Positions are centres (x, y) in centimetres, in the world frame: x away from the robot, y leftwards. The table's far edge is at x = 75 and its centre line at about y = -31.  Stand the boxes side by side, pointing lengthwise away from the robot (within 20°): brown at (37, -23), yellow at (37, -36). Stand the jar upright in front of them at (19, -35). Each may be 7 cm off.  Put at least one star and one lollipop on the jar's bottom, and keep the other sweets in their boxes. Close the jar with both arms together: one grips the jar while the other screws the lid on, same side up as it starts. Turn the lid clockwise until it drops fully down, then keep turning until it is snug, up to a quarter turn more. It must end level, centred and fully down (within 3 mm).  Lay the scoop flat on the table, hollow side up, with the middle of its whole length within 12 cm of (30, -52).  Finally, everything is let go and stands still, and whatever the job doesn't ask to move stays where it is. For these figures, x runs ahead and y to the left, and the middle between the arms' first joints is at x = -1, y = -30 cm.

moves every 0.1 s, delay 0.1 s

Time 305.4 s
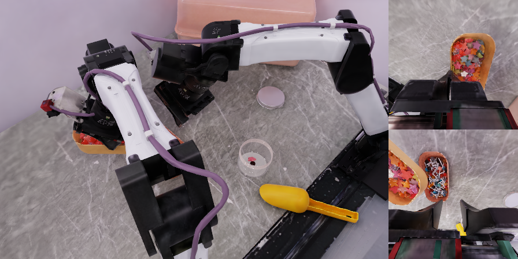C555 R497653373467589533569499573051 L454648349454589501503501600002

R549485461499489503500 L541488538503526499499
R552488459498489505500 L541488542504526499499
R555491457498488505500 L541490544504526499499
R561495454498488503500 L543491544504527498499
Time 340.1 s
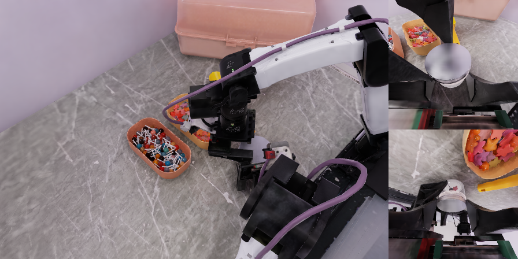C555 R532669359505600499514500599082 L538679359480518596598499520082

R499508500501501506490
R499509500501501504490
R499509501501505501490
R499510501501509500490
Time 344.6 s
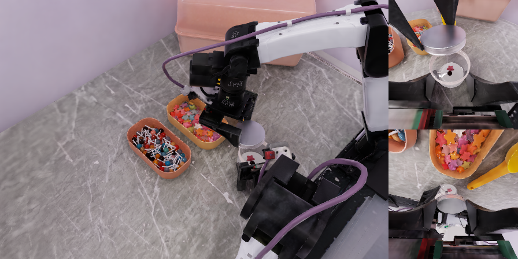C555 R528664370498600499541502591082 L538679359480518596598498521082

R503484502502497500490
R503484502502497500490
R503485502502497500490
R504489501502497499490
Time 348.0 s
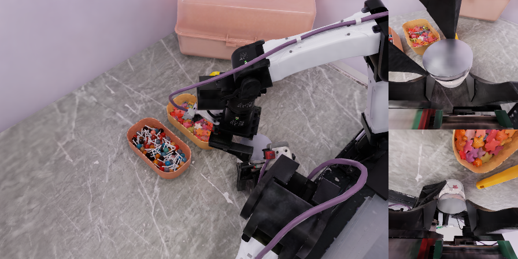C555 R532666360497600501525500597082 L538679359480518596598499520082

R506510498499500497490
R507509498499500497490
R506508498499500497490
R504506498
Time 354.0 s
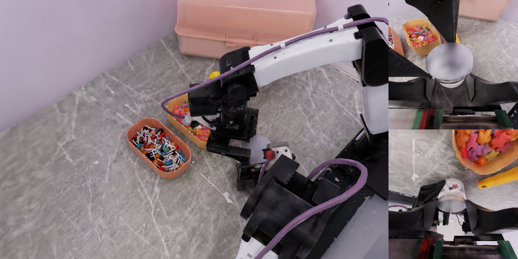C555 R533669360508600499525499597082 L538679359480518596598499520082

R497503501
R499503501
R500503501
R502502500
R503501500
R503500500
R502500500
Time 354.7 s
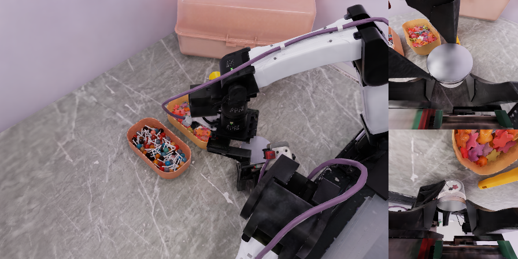C555 R533669360508600499525499597082 L538679359480518596598499520082

R502500500
R502500500
R502500500
R502500500
R502500500
R502500500
R502500500
R502500500
R502500500
R502500500
R502499500
R502498500499500501490
R501497500
R501497501499500503490
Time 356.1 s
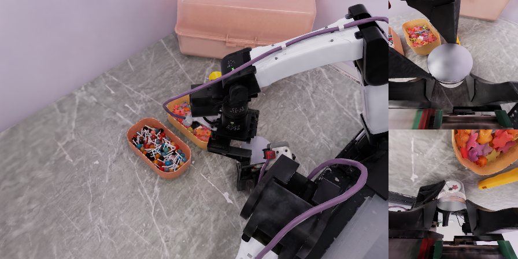C555 R533669360507600499525499597082 L538679359480518596598499520082

R500496501500500505490
R500496501500500506490
R500496500501500506490
R499496501501500506490
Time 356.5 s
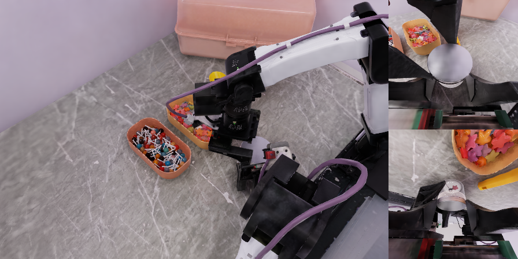C555 R533669360503600499525500597082 L538679359480518596598499520082

R498496501501500505490
R498496500501500504490
R497497501
R497497501
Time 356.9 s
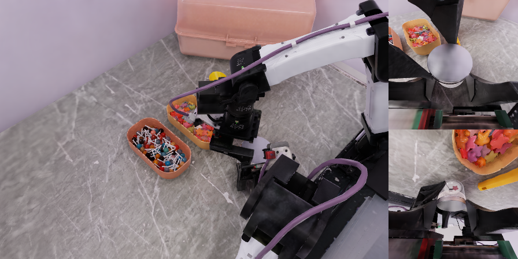C555 R533669360500600499525501597082 L538679359480518596598499520082

R497497501
R497497501
R497497501
R497497501
R497497501
R497497501
R497497501
R497497501
R497497501
R497497501
R497497501
R497497501
R497497501
R497497501
R496497501
R496497501
R495496502
R494496502
R494496502
R493496502
R493498501
R493499501
R493501501
R494502501
R495504501
R495505501
R496506501
R497507501
R497507501
R497507501
R497507501
R497507501
R497507501
R497507501
R497507501
R497507501
R497507501
R497506501
R497507501
R497507501
R497507501
R494504501501500502490
R492501501501500504490
R489499502501500505490
R486496502502500507490
R486496502502500507490
R487496502502500507490
R487499502501500506490
R487501502501500506490
R486503502501500506490
R486505502501501506490
R487505503501506506490
R488506503501511506490
R489506504501514505490
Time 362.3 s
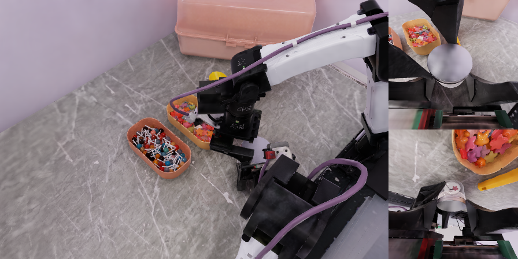C555 R533669360499600500526501597082 L538679359480518596598499520082

R490506505501516505490
R493506505500514503490
R495507504500513502490
R499506502500510500490
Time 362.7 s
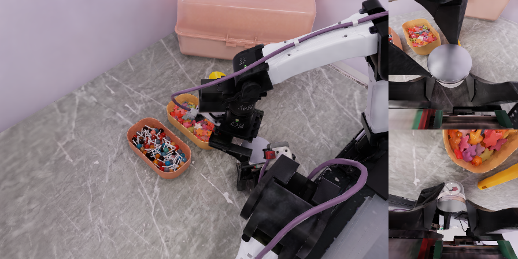C555 R533670361498600501534500594082 L538679359480518596598499520082

R502504501499508499490
R502504501499507499490
R502504501499507499490
R502504502500506499490
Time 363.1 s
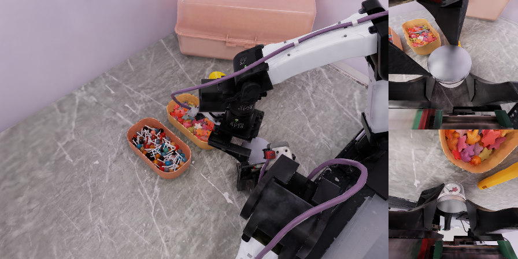C555 R533670361498600501536500593082 L538679359480518596598499520082

R502504502500506499490
R502504502500506499490
R502504502500506499490
R502504502500506499490
R502504502500506499490
R502504502500506499490
R502504502500506499490
R501504501499505499490
R502504501499505499490
R502504502500505499490
R501505502499519499490
R501506502499533499490
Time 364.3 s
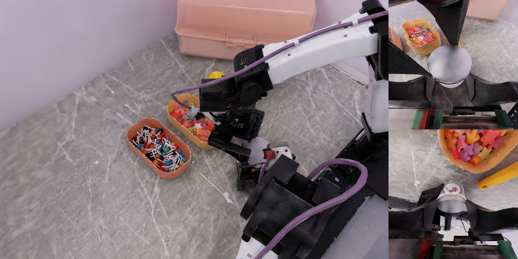C555 R533670361497600501538500593082 L538679359480518596598499520082

R502506504499547499490
R503507505499554499490
R505507506498554499490
R506507506498553499490
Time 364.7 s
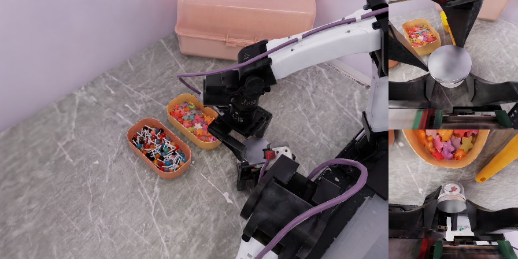C555 R534670363498600502567500574082 L539679359480518596598499520082

R507507505498543499490
R507506504498535498490
R505507502499523498490
R503507501499515498490
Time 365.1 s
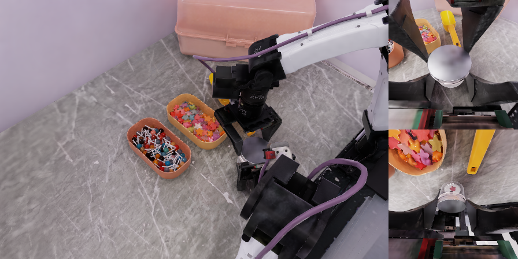C555 R536670364497600501589502545082 L539679359480518596598499520082

R502506501499510498490
R502506500499508498490
R502506500499507498490
R502506500499506498490
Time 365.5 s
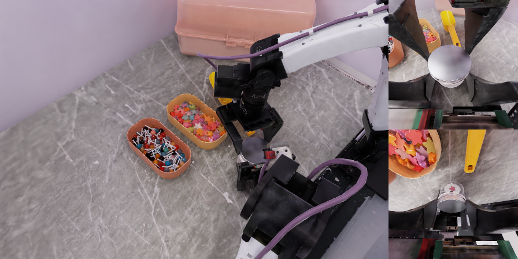C555 R537670365498600501592502540082 L539679359480518596598499520082

R502506500499506498490
R502506500499506498490
R502506500499506498490
R502506500499505498490
R501506500499505498490
R502506500499505498490
R501506500499505498490
R501506501499517498490
R501506501499528498490
R503506501499540498490
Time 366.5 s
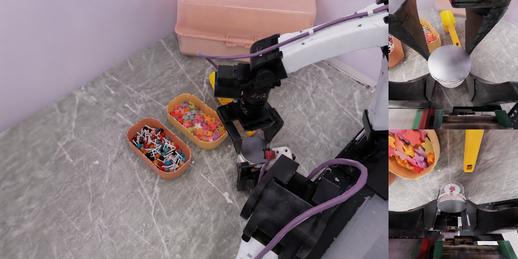C555 R537670365498600501593501536082 L539679359480518596598499520082

R505506502499546499490
R506506501499550500490
R506506501499551500490
R505503499499545501490
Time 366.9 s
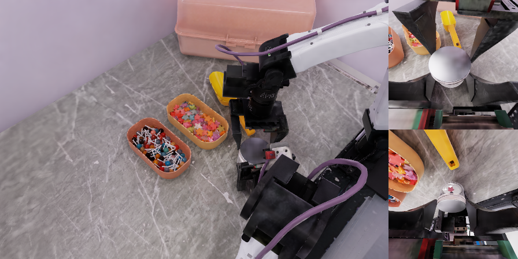C555 R540671365499600501600501497082 L538679359480518596598499520082

R506502498499541501490
R505499497499531500490
R504497497499523500490
R502497498500514499490
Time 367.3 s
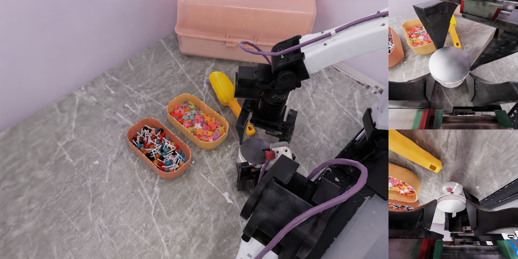C555 R542671364499600500593501463082 L538679359480518596598499520082

R501497499500508500490
R501497499500505500490
R500497499500503500490
R501497500500503500514
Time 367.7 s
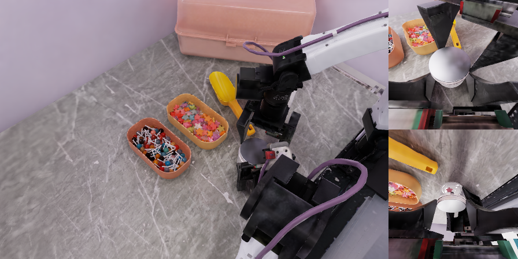C555 R542672364500600500590500456082 L538679359480518596598499520082

R501497501
R505495508
R507493515
R503494519501477502500
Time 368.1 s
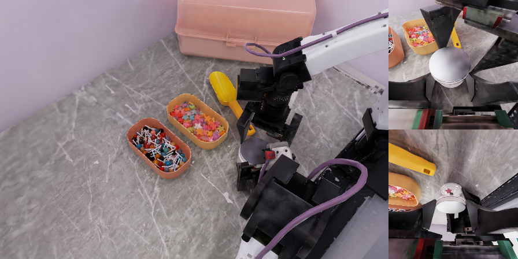C555 R543672364501600500588499453085 L538679359480518596598499520082

R499494520501454502500
R488492516501439503500
R477491512501433503500
R471490507501433504500
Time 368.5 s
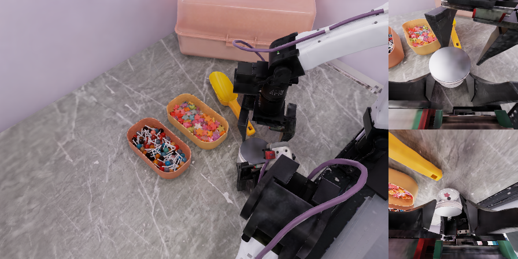C555 R544674369502600499599498483085 L538679359480518596598499520082

R471488505501433504500
R473487500501434504500
R475488495501434503500
R476488492501439503500
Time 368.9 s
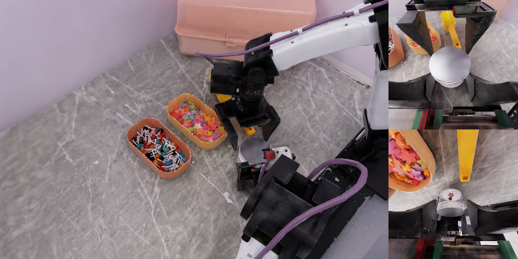C555 R535674369501600500591499541085 L538679359480518596598499520082

R477488490501444503500
R485489490501456503500
R492490491501467503500
R500490493501479503500
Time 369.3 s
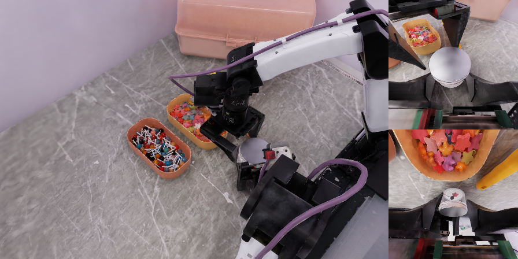C555 R531674364501600500562500579085 L538679359480518596598499520082

R503490496501487503500
R507490496500492502500
R511490493500493502500
R511488494500494501500
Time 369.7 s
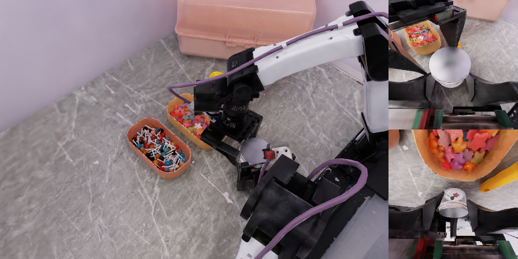C555 R531675363499600500554501584085 L539679359480518596598499520082

R511486496500494500500
R511486497500494499500
R512486497500495498500
R512486497500495498500
R512486497500495498500
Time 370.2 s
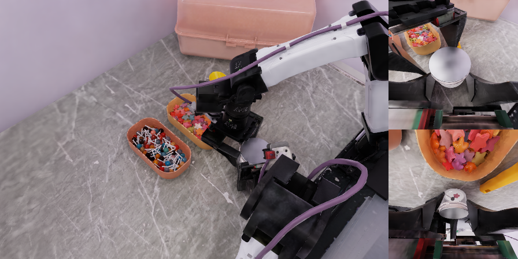C555 R530675362496600501554501584086 L539679359480518596598499520082

R511487497499495498500
R511488497499495498500
R511490497498496497500
R510494497498498497500
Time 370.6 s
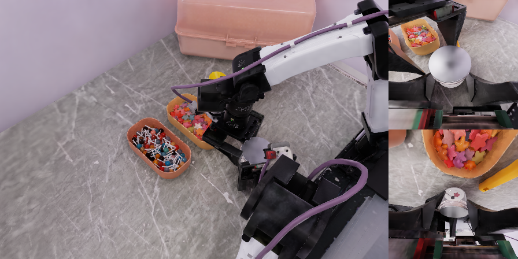C555 R531673362495600502551501586086 L539679359482518597598499519082

R509498498498499496500 L497500500
R507502498499500496500 L497500500
R493506500 L497500500
R483507505502503506500 L497500500
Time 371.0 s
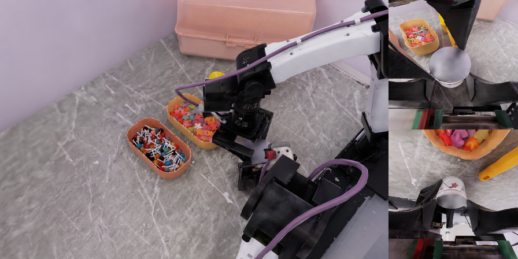C555 R538670360504600499547499588086 L540679359482518597598499518082

R479508506502503507500 L497500500
R500500500500500500500 L497500500
R500500500 L497500500
L497500500
R498501500 L497500500
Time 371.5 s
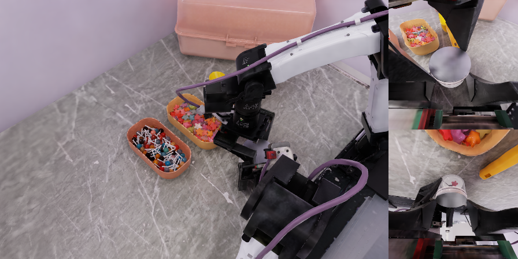C555 R539670359505600498547499588086 L540679359482518597598499518082

R497501501 L497500500
R496501501 L497500500
R493500503501501503500 L497500500
R490499505501501504500 L498500500
R486499507501502505500 L498500500
R482499509501504506500 L498500500
R479499512502505507500
R475498513503506508500
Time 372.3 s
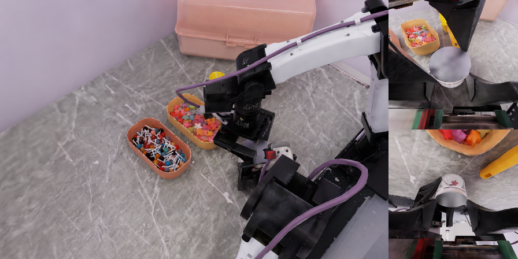C555 R539670359505600498547500588086 L539679359481518597598499519082

R474499515503507508500
R474501515504508508500
R477504514504506507500
R479506513504505506500 L502500500
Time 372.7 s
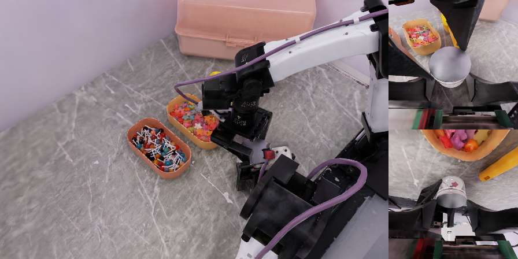C555 R537669360503600497550501587086 L538679359480518596598499521082

R481505513504504506500 L502500500
R482504513504504505500 L502500500
R482504512504504505500 L502500500
R483503512504504505500 L502500500
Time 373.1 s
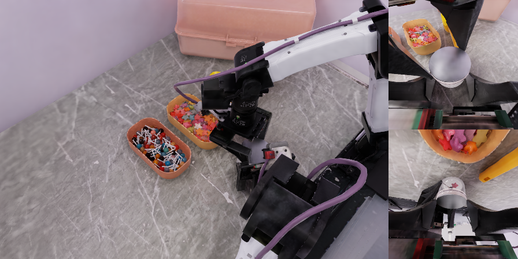C555 R536670361502600497551501586086 L538679359480518596598499521082

R484502511504503505500 L502500500
R484501510503503505500 L502500500
R486500510503502505500 L502500500
R490500507503502503500 L502500500
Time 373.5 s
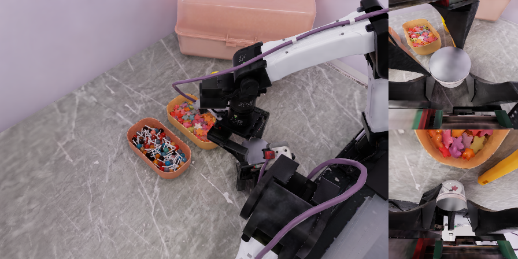C555 R534671362500600499552501585086 L538679359480518596598499521082

R494499503
R497499499
R499500497
R500500497
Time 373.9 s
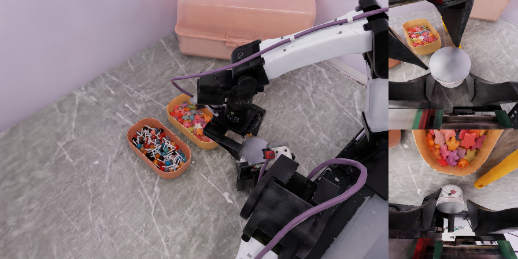C555 R532671365498600502554499584086 L538679359480518596598499521082

R501500497
R501500498
R501500498
R501500498
R501500498
R501500498
R501500498
R501500498
hold
R500500500
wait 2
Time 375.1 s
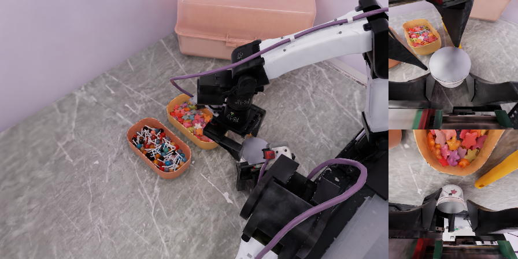C555 R532671364498600501554500584086 L538679359480518596598499521082

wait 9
R502500498
R504500496
R506500495499500499500
R508500495
R510501494
R511501494
R511501494
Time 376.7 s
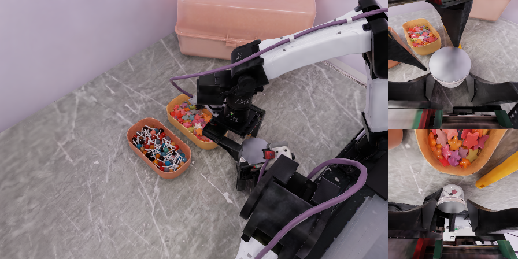C555 R532671364498600501554501584086 L538679359480518596598499521082

R511500494
R509499494500499500482
R508498495500499500482
R508498495500499500488
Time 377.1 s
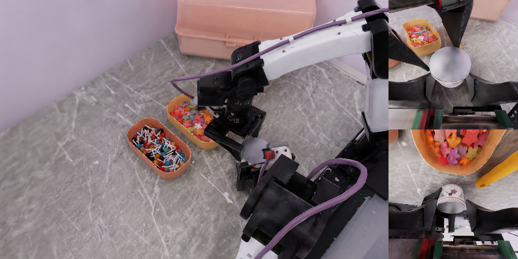C555 R532671364499600500555500584079 L538679359480518596598499521082

R509498496500499500493
R508498496500499500493
R508499496500499499493
R507499496
